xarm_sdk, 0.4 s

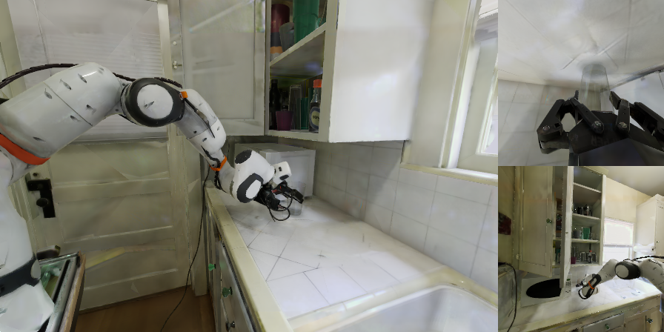R 853 0 75, 79 0 -62, 0 100 0, 75. Camera 209 -572 390, 56 80 -20, 82 -57 0
arm.set_servo_cartesian([852.7, -0.1, 75.3, 179.9, 52.0, -179.9])
arm.set_gripper_position(713)

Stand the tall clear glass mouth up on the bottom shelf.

arm.set_servo_cartesian([852.0, 1.2, 73.5, 179.9, 51.3, -180.1])
arm.set_gripper_position(332)
